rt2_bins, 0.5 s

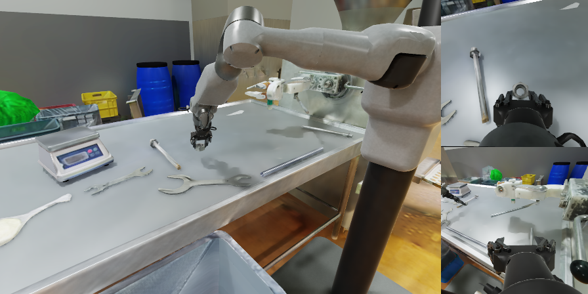R 294 -437 270, 74 34 -58, 41 -91 -1, 89. L 646 347 64, 53 -22 -82, -39 -92 -1, 46. Camera -189 867 506, 72 -56 -41, -61 -79 -1

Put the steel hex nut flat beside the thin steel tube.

0 128 128 128 128 128 128 0 91 96 130 129 127 131 255
